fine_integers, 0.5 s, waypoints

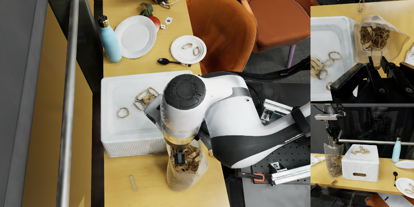R 597 120 269, -3 0 -100, -12 99 0, 25. Camera 640 332 985, 4 -44 -90, -100 -6 -1
59727,11955,26864,1864,-31102,29,2501

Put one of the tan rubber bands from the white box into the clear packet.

57563,12499,20096,2441,-31313,-23,0
